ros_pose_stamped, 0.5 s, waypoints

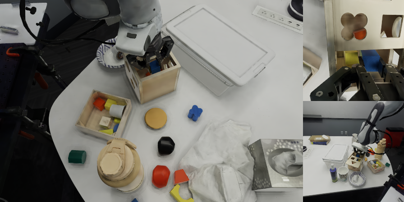R 557 43 128, 15 6 -99, 92 36 16, 29. Camera 530 -327 612, 2 46 -89, 100 -6 0
pose: {position: {x: 0.5574, y: 0.0432, z: 0.1282}, orientation: {x: 0.562, y: 0.823, z: 0.067, w: 0.045}}
gripper: {position: 0.0293}

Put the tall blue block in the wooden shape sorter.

pose: {position: {x: 0.5690, y: 0.0439, z: 0.0957}, orientation: {x: 0.561, y: 0.823, z: 0.070, w: 0.050}}
gripper: {position: 0.0425}
